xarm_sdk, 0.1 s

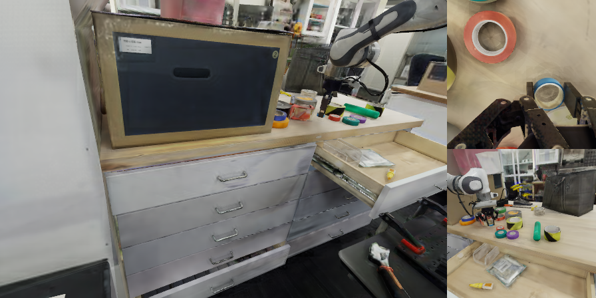R 687 -146 30, 2 -1 -100, -56 83 -2, 34. Camera 33 705 311, 78 -42 -47, -43 -90 10
arm.set_servo_cartesian([687.2, -145.5, 30.5, -179.0, 0.7, -145.9])
arm.set_gripper_position(339)

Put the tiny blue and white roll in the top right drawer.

arm.set_servo_cartesian([678.0, -142.0, 49.4, -180.1, 0.0, -145.7])
arm.set_gripper_position(4)
